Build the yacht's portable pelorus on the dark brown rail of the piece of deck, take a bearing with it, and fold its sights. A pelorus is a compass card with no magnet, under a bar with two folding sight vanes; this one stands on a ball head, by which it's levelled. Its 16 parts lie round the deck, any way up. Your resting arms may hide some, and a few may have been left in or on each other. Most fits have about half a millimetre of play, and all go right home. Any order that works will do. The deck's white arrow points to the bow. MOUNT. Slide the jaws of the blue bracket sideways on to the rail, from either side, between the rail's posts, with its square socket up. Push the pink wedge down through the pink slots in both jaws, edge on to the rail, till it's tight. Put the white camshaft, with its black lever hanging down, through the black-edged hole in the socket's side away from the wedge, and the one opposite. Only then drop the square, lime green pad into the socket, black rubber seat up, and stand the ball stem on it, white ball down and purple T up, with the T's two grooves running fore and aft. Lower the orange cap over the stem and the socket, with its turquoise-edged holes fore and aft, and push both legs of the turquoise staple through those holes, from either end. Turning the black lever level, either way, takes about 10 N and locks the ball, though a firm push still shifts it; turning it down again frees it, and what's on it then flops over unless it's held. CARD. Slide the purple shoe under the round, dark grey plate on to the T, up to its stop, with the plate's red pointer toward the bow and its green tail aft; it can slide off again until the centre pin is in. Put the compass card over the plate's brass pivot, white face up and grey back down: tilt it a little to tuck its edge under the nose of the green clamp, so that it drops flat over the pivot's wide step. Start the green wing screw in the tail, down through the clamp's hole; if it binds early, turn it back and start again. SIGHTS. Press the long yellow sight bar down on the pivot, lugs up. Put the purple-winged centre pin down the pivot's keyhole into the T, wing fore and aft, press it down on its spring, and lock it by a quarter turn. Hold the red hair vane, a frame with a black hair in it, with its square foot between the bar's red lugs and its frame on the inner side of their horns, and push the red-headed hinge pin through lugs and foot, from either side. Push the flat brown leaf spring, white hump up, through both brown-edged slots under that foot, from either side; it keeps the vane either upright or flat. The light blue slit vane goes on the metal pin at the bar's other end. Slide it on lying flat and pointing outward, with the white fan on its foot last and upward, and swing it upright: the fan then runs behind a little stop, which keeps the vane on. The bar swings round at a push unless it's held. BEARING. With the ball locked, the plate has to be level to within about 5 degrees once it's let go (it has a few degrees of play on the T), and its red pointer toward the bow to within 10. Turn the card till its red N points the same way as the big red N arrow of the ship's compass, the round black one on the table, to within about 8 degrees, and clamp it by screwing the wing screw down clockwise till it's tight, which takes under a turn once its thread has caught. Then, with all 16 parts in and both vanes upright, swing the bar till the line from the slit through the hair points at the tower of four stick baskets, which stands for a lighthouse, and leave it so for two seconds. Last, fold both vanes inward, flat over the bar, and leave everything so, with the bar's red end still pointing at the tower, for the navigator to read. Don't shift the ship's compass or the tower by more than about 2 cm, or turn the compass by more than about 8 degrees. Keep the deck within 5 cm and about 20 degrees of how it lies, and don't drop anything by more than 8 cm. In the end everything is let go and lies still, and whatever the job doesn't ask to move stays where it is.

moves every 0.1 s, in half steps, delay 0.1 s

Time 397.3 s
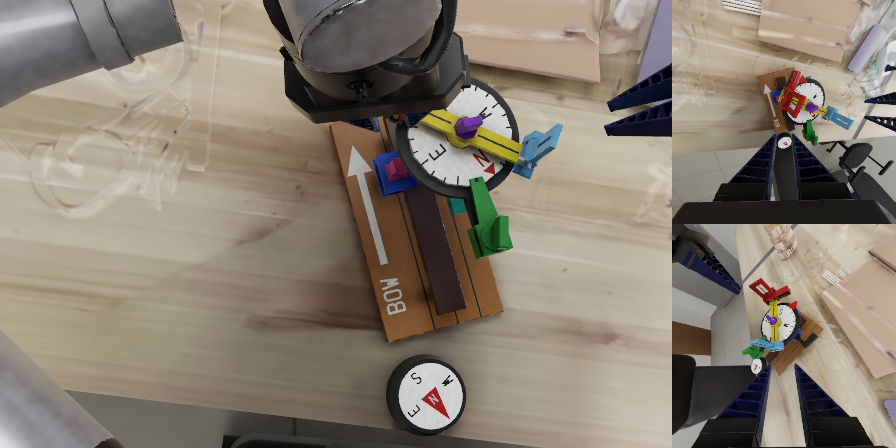C578 R577659299425565490537555575035e653609250 L529654294532595499594469513025e450589268

L485546484463432476500
L487550490464432475500
L491554493464432475500
L491556493463430478500
L493556492462430481500
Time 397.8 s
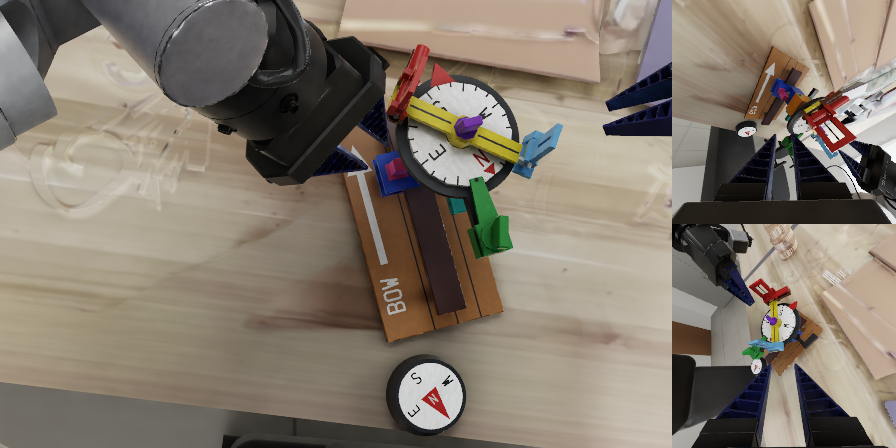C578 R577659299425565490537555575035e653610250 L528666291555584496558466574025e440595254

L496556495464430480500
L499556498464430480500
L514552507465430482500
L528548517466428484500
L536542516478452489500
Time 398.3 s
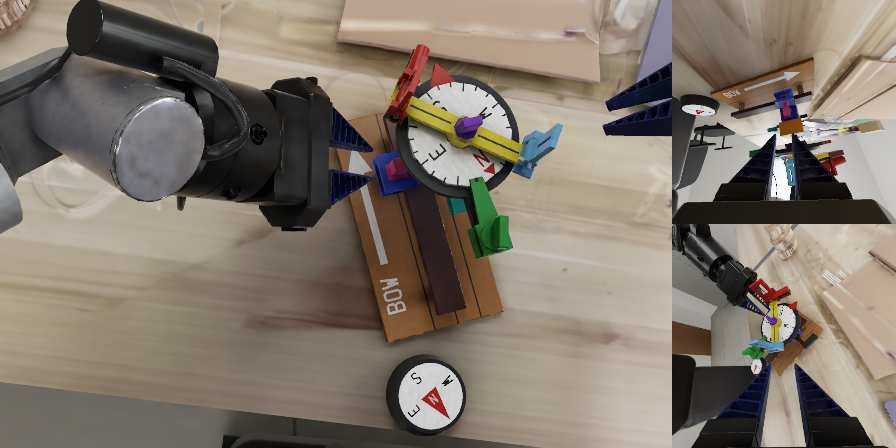C578 R577659299425565490537555575035e653610250 L530680293567574512493490599025e436601245

L537538507489474494500
L525528509495488498500
L515522505e513530499
L505512507e507518497
L499504503
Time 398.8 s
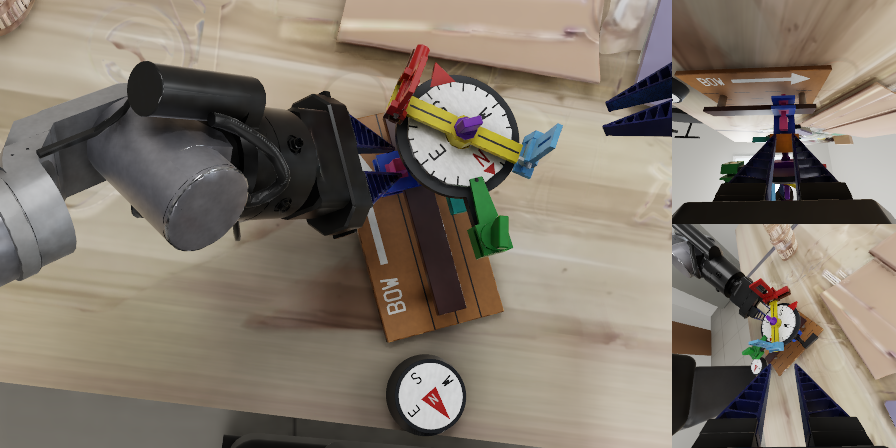C578 R577659299425565490537555575035e653610250 L537687295567572517475499597025e440609246

L497502503
L497500503
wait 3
L503508501
L507514502
L510516498
L508512499
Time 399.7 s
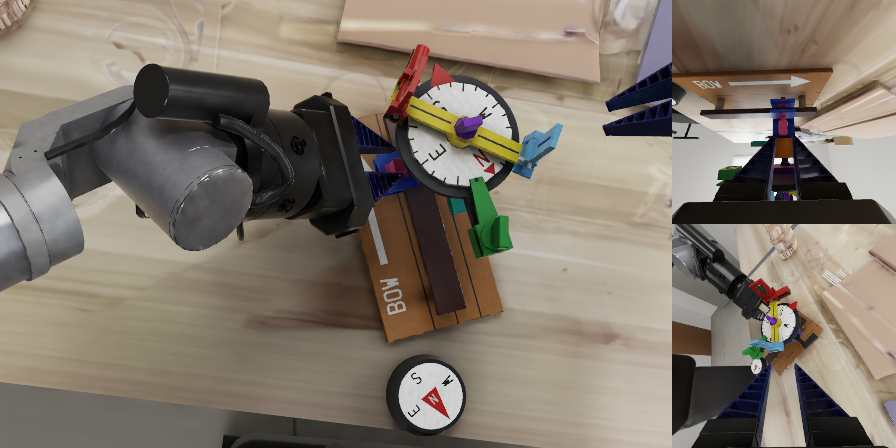C578 R577659299425565490537555575035e653610250 L538689295567572518475499597025e441611246

L506508500499498498500
L507508502
L507510502
L507510502
L507506502
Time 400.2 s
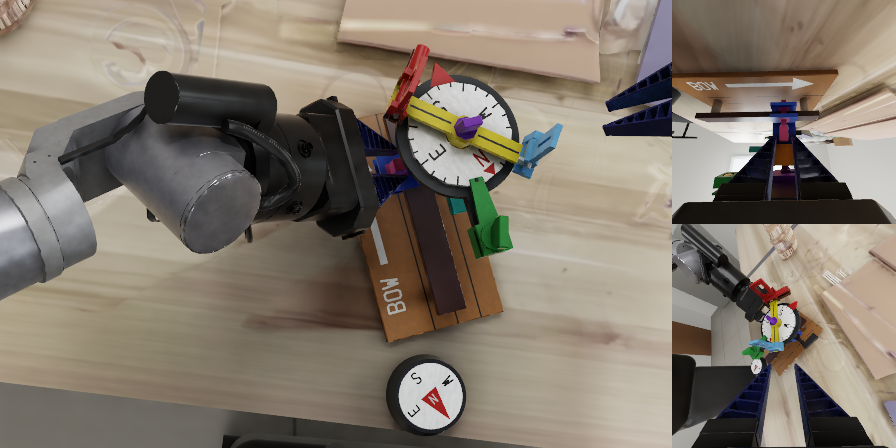C578 R577659299425565490537555575035e653610250 L539691296567572518474500597025e442613246

L504504500500500500475
L502502499500500500475
L500500500500500500488
L500500500500500500489
L502500499500500500489
L502500499
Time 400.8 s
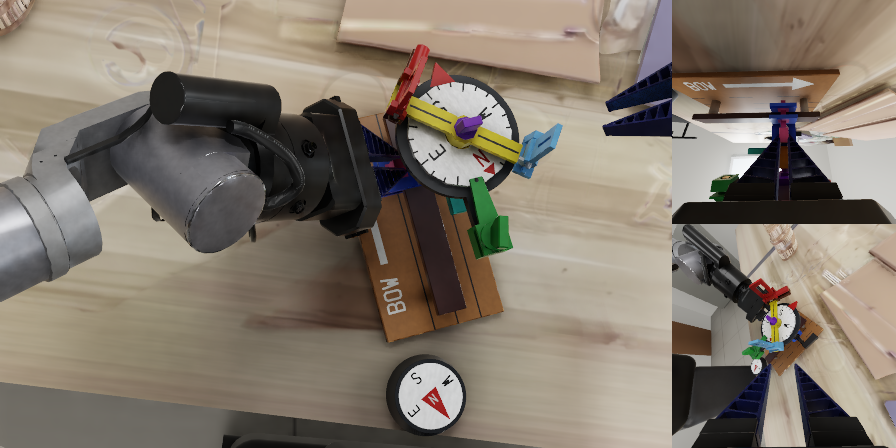C578 R577659299425565490537555575035e653610250 L540692296567572518474500597012e443614247

L499500498
L499500498
hold
L499502498
L499506498
L497508499
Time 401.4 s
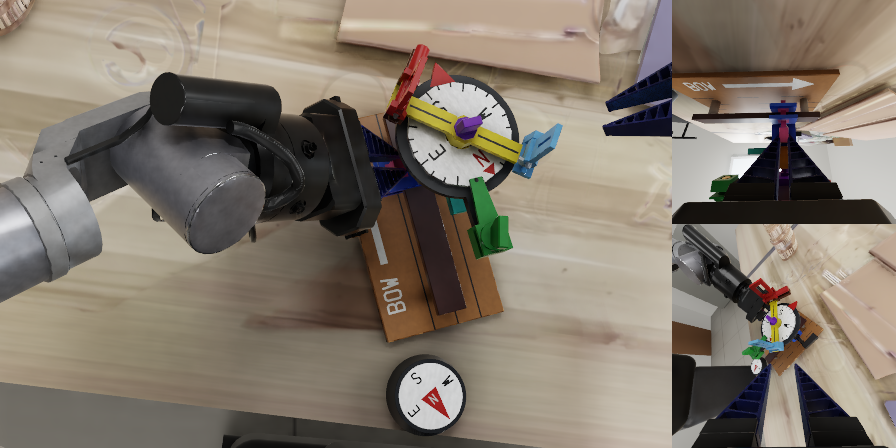C578 R577659299425565490537555575035e653610250 L540692296567572518474499597012e443614247

L497508499
L495510498
L495512498
L495514498
L492516497
